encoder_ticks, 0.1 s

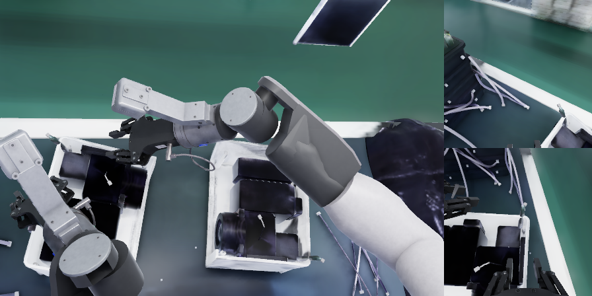R joints 44 8 -55 -80 11 47 43, 435 181 153, 12 70 -70, 99 -16 0, 29. L joints 19 -5 2 -136 -38 58 63, 354 311 163, 59 41 -69, 57 -82 0, 31. Camera 130 199 877, 37 -25 -90, -10 -97 23
2554,2139,1427,1140,2170,2583,2541,29,2260,1992,2076,503,1621,2705,2766,31

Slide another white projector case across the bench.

2551,2135,1424,1152,2168,2573,2537,30,2260,1993,2076,503,1620,2705,2767,30
